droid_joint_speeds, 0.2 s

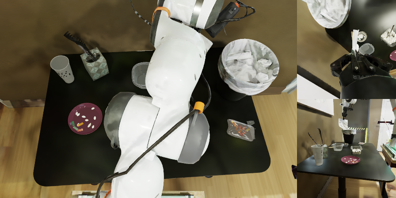R joints -19 22 -1 -83 1 121 -67, 700 -251 444, 24 -9 -97, -69 68 -24, 9. Camera 33 -48 1137, 45 0 -89, 1 -100 0

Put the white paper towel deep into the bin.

[-0.50, 0.27, 0.01, 0.50, 0.06, 0.11, -0.50, 1.00]
